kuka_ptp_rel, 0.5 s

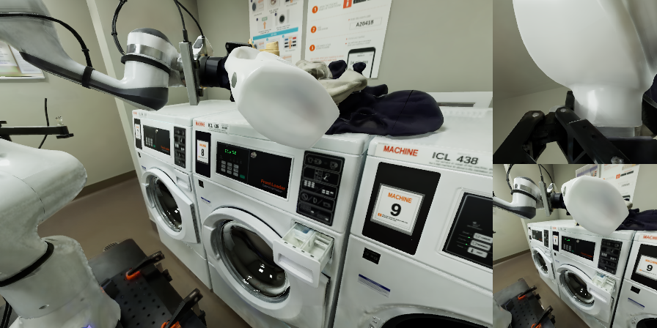R joints -48 -42 48 -142 -69 132 31, 490 -136 168, 39 -92 -9, 14 15 -98, 57. Camera 48 -458 161, 68 62 -39, 66 -75 -5

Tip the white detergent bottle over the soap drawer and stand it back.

PTP_REL {A1 7.47, A2 -2.92, A3 -1.84, A4 1.15, A5 8.23, A6 -0.84, A7 -2.75}
GRIP(16.6)
